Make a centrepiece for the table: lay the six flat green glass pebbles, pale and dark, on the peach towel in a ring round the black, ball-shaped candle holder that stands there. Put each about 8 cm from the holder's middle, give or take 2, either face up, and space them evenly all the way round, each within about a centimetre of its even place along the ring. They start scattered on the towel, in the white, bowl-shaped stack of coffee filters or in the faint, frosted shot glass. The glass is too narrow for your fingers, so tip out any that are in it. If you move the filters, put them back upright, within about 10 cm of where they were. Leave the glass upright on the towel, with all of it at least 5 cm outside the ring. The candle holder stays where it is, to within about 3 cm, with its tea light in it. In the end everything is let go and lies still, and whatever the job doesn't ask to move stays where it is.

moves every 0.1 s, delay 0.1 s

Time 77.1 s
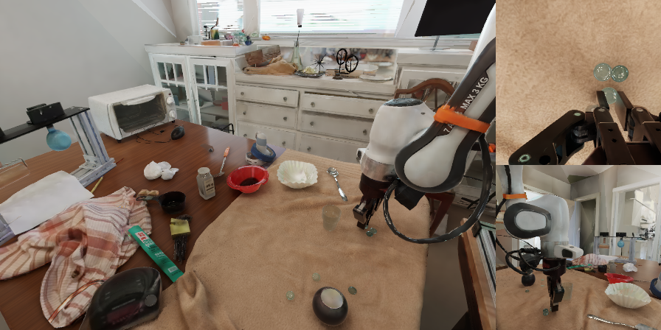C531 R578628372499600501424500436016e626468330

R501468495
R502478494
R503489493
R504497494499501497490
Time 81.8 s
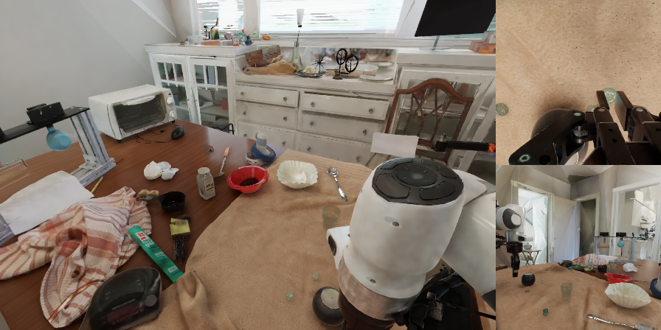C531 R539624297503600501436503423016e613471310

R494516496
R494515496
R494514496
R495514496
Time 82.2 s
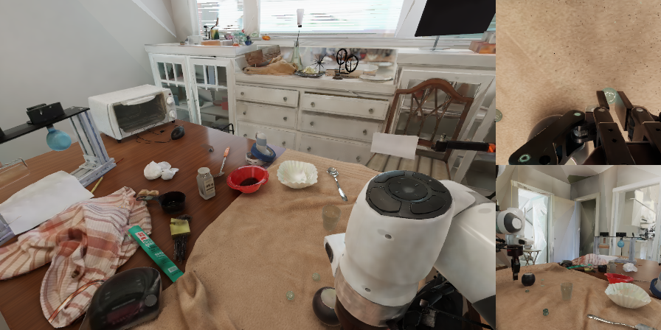C531 R539627297503600501436503423016e609473310

R495514496
R495513496
R495511496
R495509496
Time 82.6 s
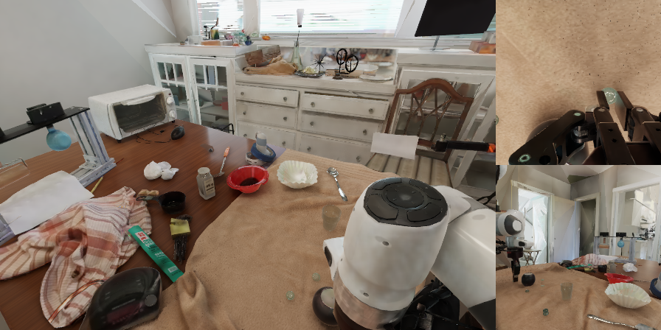C531 R539629297503600501436503423016e608474310

R495507496
R495506496
R497505496
R498504498
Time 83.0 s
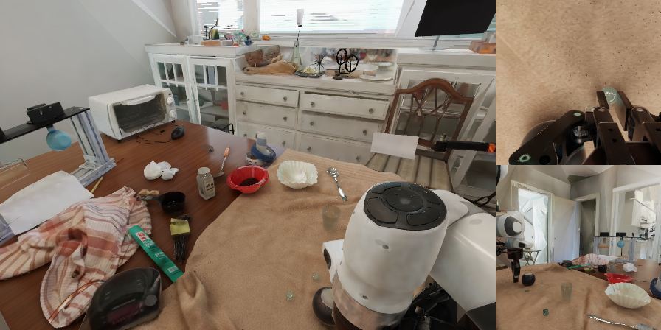C531 R538630296501600500436501423016e606475310

R499502499500500500514
R499500500500500500511
R499499500500500500511
hold
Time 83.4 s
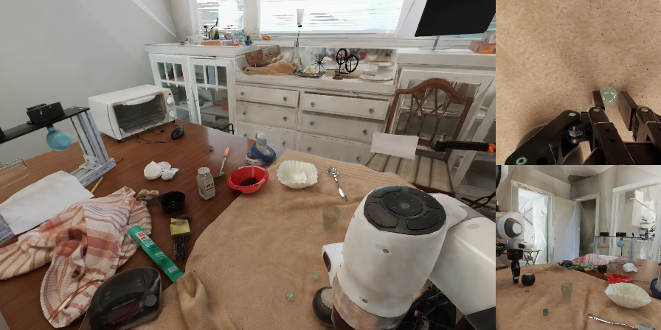C531 R537631295501600500436500423027e606475310

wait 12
R502489501
R502478502
R507464508500496500500
R513452515500493499500
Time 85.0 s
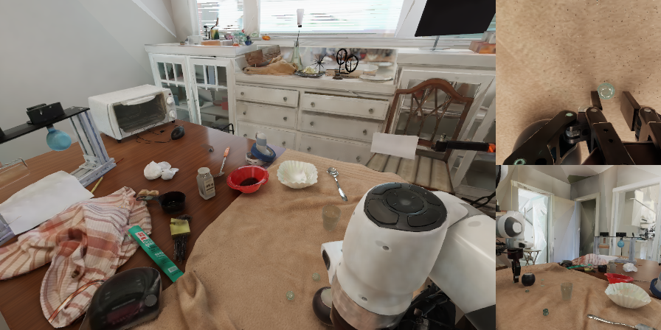C531 R536628296500600501436500423027e609473311

R522454524499488499500
R530460531499485499500
R536473536499483499500
R539484538499481499500
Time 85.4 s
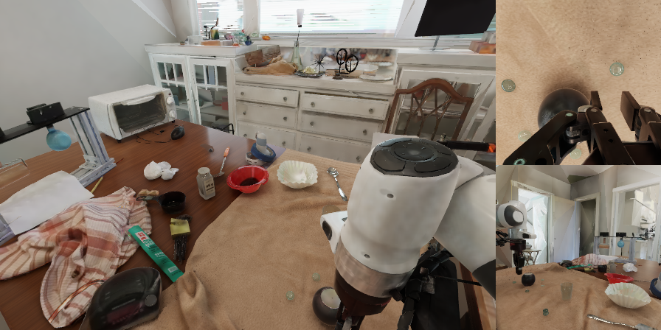C531 R539617304499600501446501416027e619468312

R540492538499480499500
R539496538499479499500
R537498539499479499500
R535499540498479500500
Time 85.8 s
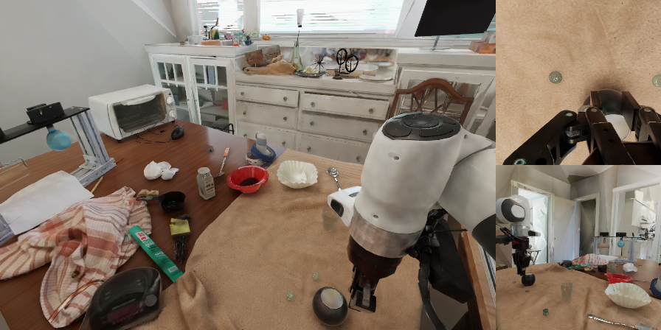C531 R549616315501600501464502407027e627465314

R533499540498480501500
R532499540498480501500
R531499540499480502500
R530499539499479503500
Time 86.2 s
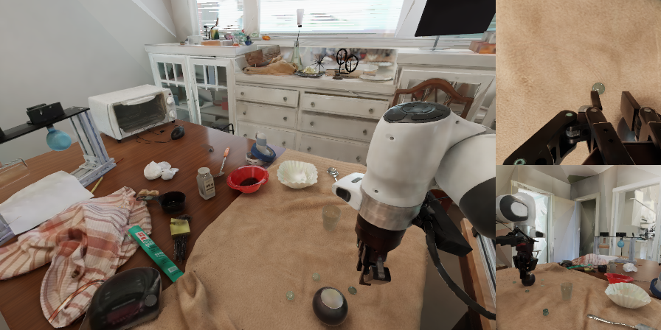C531 R558617328503600501483501401027e631464316

R529499539499479503500
R530499540499479503500
R529499540499479503500
R529499541500478503500
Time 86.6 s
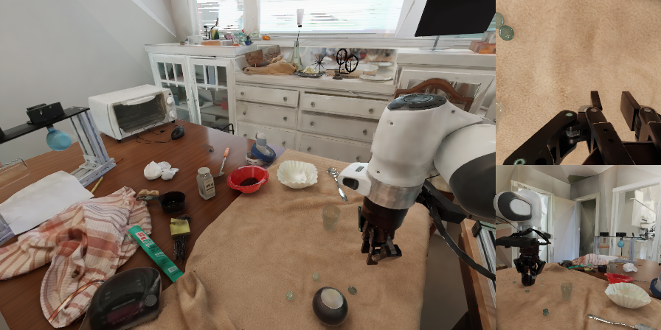C531 R566618339503600500503500400027e635464318

R529500541500478503500
R529500541500478503500
R529501541500478503505
R529501541501478503505
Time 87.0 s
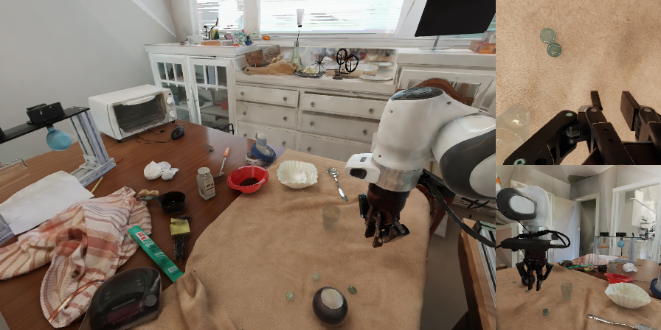C531 R574619351503600499523498403028e637464320

R528505540501478503500
R526507537501480503500
R520507527501485503500
R515513521501488502500
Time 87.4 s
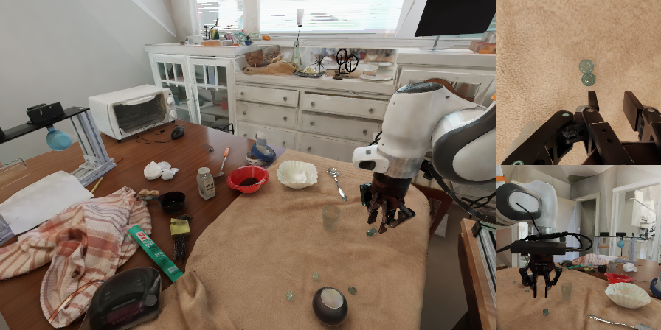C531 R582620362502600499540499408032e638464323

R512517516501490502500
R510519514501491501500
R508517512501493501500
R505516509501496501500
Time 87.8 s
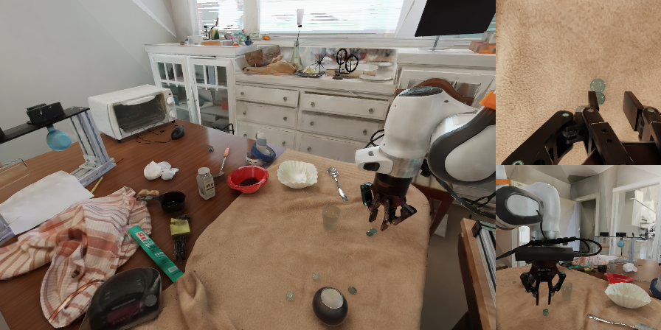C531 R585624365502600500548499412032e635465325

R502514508500497502500
R501513507
R500512506
R499511506
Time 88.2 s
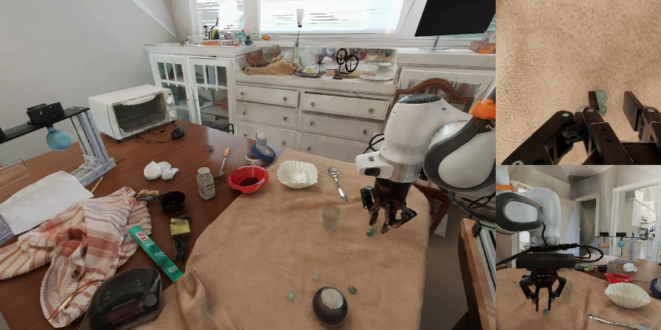C531 R586627365502600499549499413032e631466327

R497511505
R497510506
R497509506
R497506506
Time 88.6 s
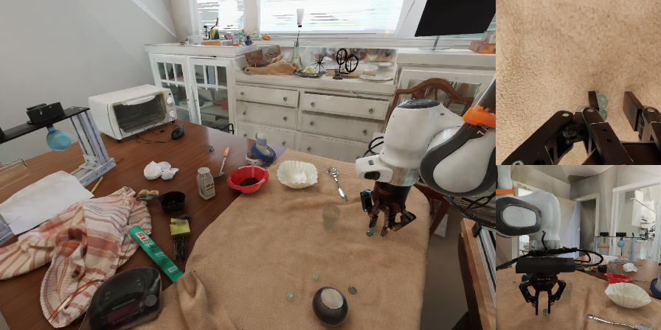C531 R586629365502600499550499413032e629467329

R497504506
R497503506
R497502506
R498502506
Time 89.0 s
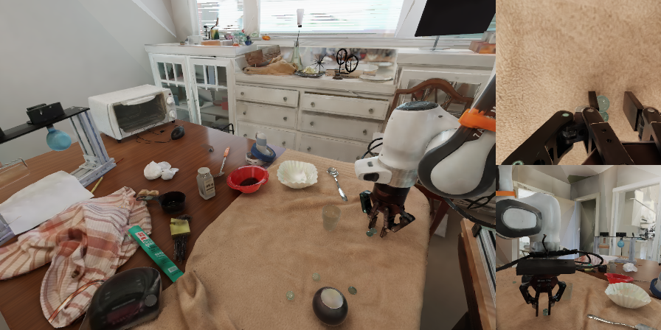C531 R586630366501600499550499413032e628467329

R498502505
R499502503
hold
hold
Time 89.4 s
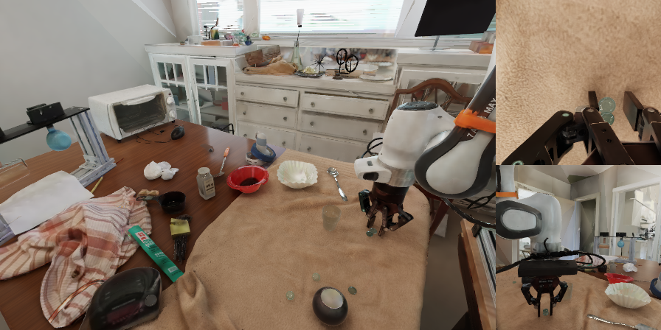C531 R585630367500600500550500413032e627468330

hold
hold
hold
R500499500500501500467
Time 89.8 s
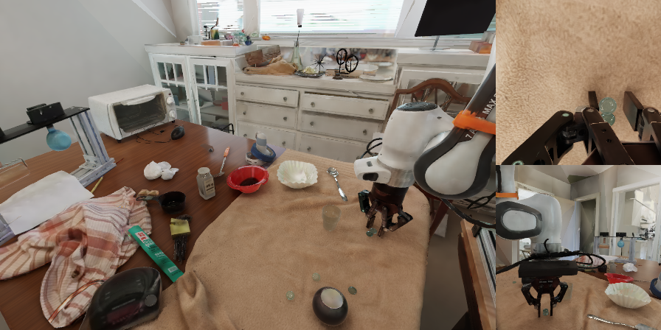C531 R585631367500600500550500414032e627468330

R500499500500501500467
R500499500500501500471
R500499500500500500481
R500499499500500500483
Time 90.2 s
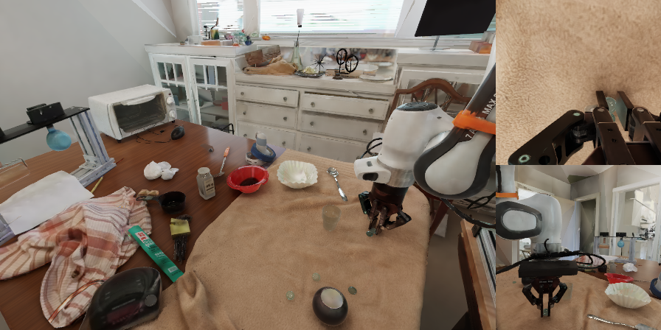C531 R585631367500600500550500413017e627468330

R500499499500500500483
R500499499500500500483
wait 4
R500491499
R500483499
R501471499
R503461497
R504466496
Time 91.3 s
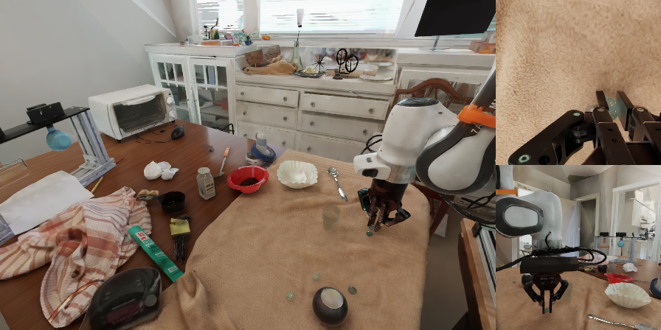C531 R584626368500600501550501414017e631466328

R505476495
R507487494
R509495493
R509499493
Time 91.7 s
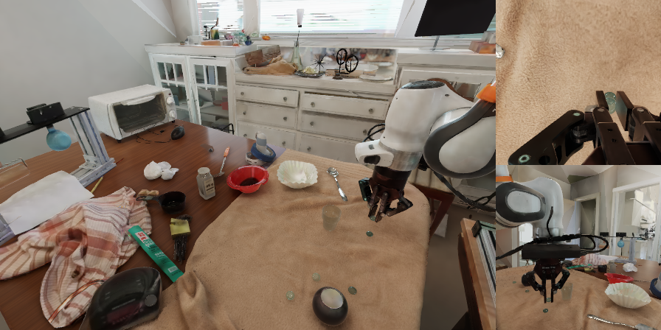C531 R583620368498600501550502413017e638464324

R508500494
R506499496
R503498497
R501498499
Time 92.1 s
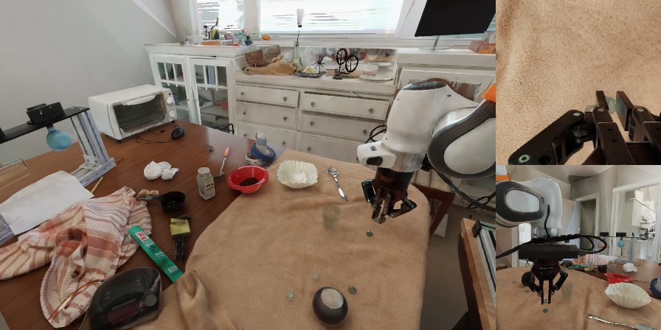C531 R585620367500600500550500413017e639464324

hold
hold
hold
hold
